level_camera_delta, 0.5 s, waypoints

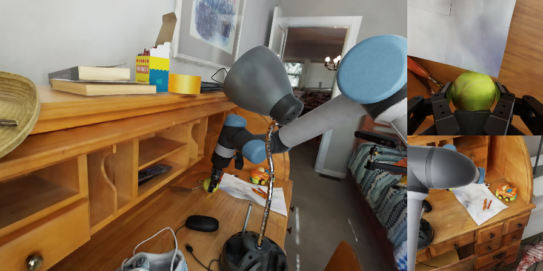R 72 420 816, -19 96 18, -10 16 -98, 60. Camera 645, 2 26 97, 100 -10 0

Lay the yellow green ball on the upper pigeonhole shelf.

R474382420499493564460
